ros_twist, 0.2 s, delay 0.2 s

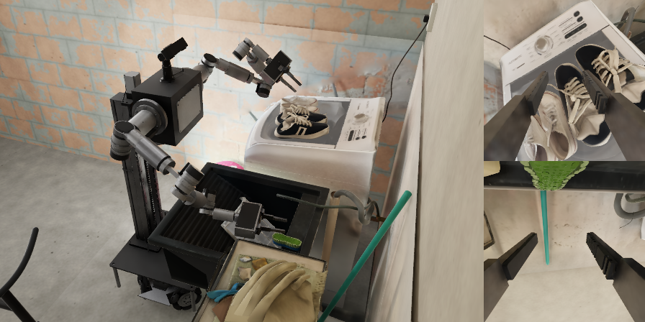R 604 -282 93, 99 14 -5, -14 99 0, 56. L 473 378 368, 79 1 -62, -28 -89 -37, 40. Camera 870 -1474 1223, -28 78 -56, 94 34 0

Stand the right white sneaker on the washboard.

right_twist: {linear: {x: 0.091, y: -0.103, z: 0.191}, angular: {x: -0.05, y: 0.15, z: 0.13}}
right_gripper: {position: 0.056}
left_twist: {linear: {x: 0.000, y: 0.000, z: 0.000}, angular: {x: 0.00, y: 0.00, z: 0.00}}
left_gripper: {position: 0.040}
